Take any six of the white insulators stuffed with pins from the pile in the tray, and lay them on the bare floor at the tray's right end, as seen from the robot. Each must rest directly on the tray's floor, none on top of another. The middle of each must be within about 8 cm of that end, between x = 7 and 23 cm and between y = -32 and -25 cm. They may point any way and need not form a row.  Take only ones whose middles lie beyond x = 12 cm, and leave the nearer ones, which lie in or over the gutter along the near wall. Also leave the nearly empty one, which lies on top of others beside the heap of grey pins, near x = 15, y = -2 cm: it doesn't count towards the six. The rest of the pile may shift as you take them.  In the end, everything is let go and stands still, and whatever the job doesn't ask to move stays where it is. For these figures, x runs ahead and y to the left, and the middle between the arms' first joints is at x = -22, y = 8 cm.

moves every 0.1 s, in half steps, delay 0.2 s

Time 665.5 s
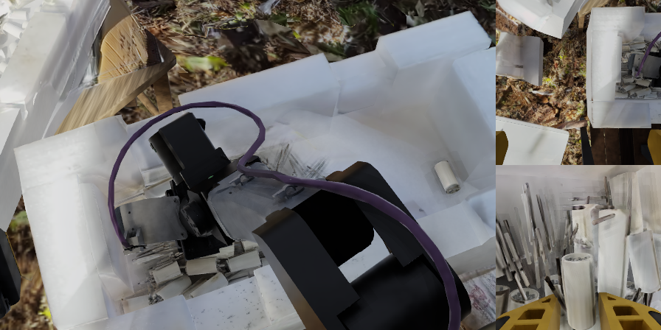C565 R480714330470593521476471593022 L440629287484588545594499535093

R491480505504500501495
R491472505504500501495
R494466504504500501506
R492456503
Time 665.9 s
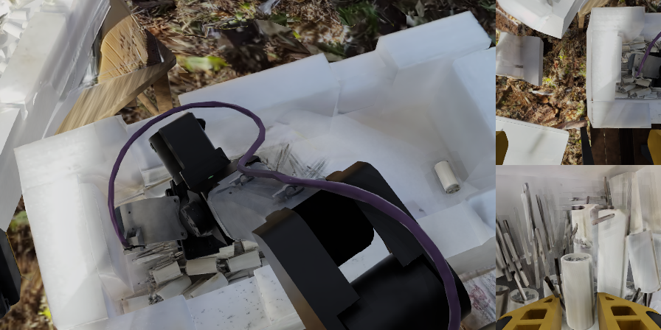C565 R480714330470593521476471593021 L440629287484588545594499535093

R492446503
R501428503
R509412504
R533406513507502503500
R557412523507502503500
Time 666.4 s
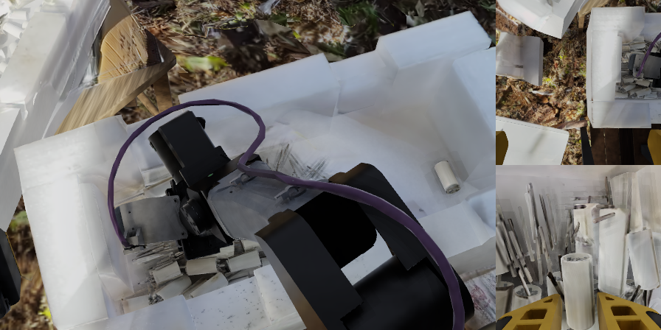C565 R481712330470593521476472593021 L440629287484588545594499535093

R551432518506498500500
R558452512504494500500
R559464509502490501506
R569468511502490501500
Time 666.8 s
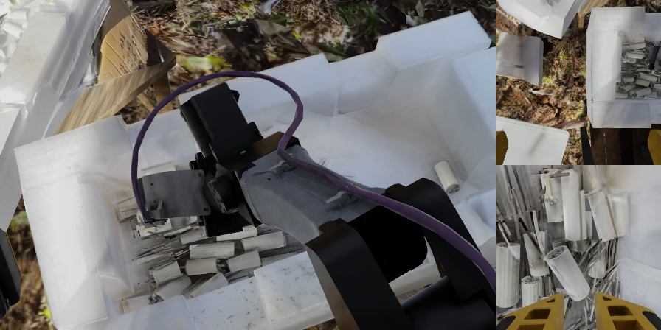C565 R489703335470592527482467593017 L440629287484588545594499535093

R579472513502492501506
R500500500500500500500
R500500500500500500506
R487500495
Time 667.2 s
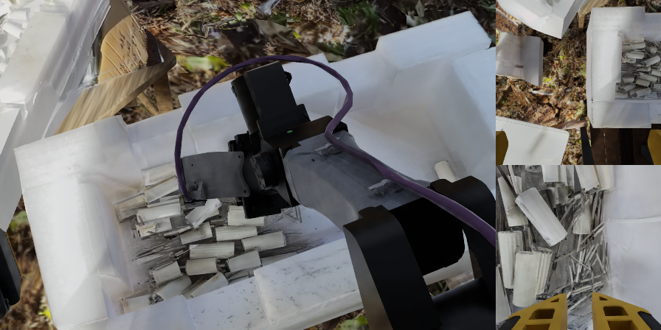C565 R500702341472591529484466593012 L440629287484588545594499535093

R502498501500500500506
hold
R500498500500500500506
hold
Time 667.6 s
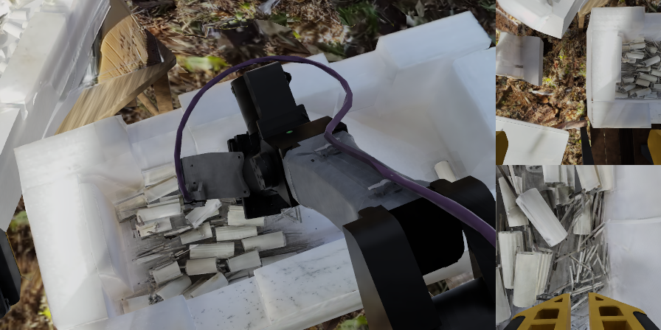C565 R499702340471591529483466592008 L440629287484588545594499535093

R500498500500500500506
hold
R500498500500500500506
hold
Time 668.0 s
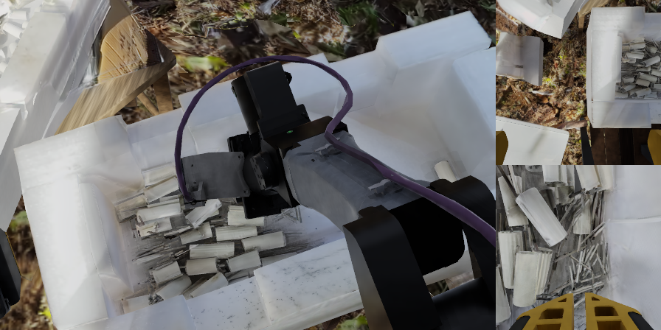C565 R499702340471591529483466592003 L440629287484588545594499535093

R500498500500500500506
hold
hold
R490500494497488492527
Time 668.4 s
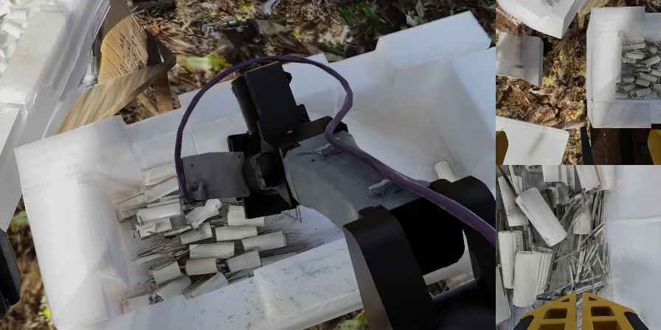C565 R499702340471591529483466592000 L440629287484588545594499535093

R479500487492476484527
R469500481489464474515
R463504470485456468500
R463508457480452464500
R473512450477452461500
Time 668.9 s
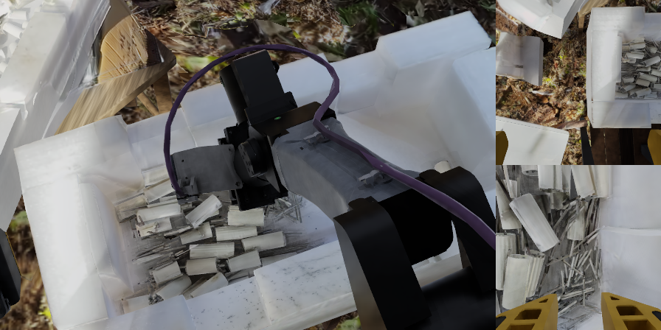C565 R496700342473593527475467591026 L440629287484588545594499535093

R478516448476452458500
R482518448477452456500
R493516454479462466500
R504520458483472474500
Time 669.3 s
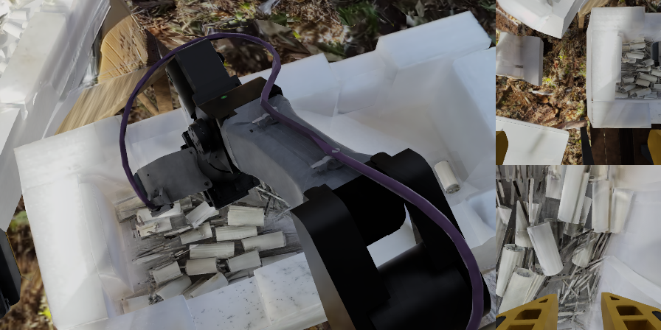C565 R488701340482597517452477584026 L440629287484588545594499535093

R511522463487482480500
R506524468490486483500
R499524471491486485500
R499516476492488488500
